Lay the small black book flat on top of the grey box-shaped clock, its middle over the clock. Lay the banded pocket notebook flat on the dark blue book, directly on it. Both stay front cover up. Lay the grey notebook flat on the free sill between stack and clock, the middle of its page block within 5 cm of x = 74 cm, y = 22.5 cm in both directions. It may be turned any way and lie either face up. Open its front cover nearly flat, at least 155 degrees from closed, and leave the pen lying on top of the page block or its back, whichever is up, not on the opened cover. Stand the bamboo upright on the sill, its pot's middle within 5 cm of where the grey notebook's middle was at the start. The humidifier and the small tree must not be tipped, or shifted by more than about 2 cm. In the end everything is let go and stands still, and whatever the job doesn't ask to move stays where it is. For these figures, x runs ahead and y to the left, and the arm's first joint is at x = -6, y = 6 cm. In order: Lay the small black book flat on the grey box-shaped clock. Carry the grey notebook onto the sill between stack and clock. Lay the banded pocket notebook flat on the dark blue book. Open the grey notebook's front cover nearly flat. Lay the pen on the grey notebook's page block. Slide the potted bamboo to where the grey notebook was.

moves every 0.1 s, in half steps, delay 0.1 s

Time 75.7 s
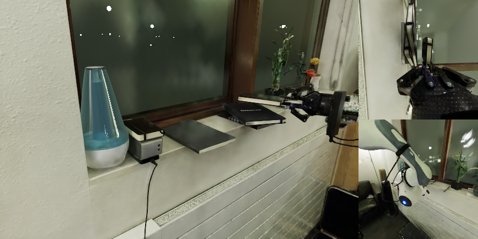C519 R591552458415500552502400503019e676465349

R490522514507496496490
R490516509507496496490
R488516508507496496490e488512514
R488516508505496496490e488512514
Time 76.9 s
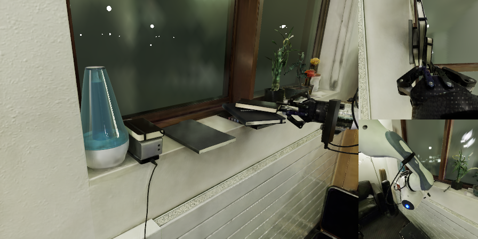C519 R589557460414500551502400502019e675469353

R493502504505498496490
R494504502
R496504501
hold
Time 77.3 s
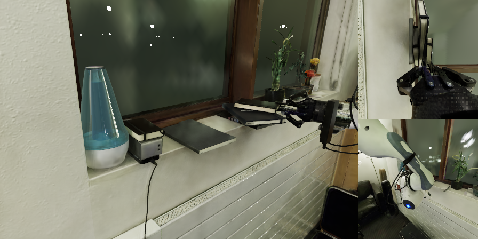C519 R588557461414499551501400500019e675469354

hold
hold
hold
hold
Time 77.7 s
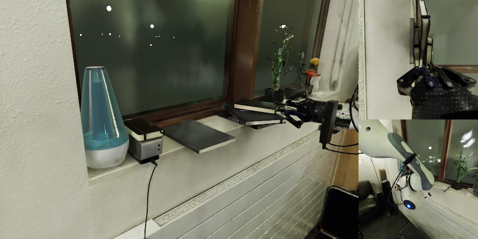C519 R588557461414500551500400500019e675470354

R501498497498500501514
R501496497498500501513
R501494497498500501513
R501494497497500499506
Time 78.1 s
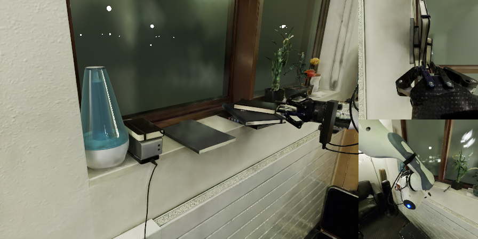C519 R588557461414499551500400499029e675470354

R501496497
R503498495
R502500493
R502500493
